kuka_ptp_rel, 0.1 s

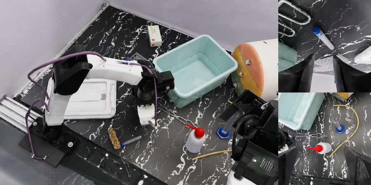R joints -3 51 75 -57 -12 16, 237 -270 330, 84 16 -53, -2 -95 -31, 89. L joints -45 114 83 -59 -12 96, 311 86 57, 16 13 -98, -62 78 0, 35. Camera -191 -185 975, 46 27 -85, 50 -87 0

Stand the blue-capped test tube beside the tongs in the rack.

L: PTP_REL {A1 0.19, A2 0.43, A3 -0.55, A4 0.89, A5 0.09, A6 -0.21}
L: GRIP(34.4)
